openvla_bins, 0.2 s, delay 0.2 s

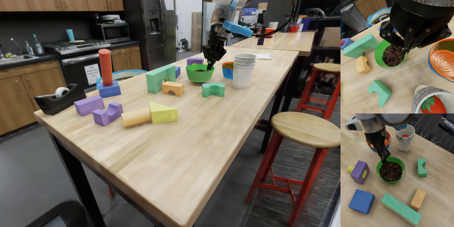R 174 -203 759, -18 91 36, 83 -6 56, 3. Camera 262, -4 -87 -49

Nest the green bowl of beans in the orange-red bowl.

146 115 135 128 128 128 1
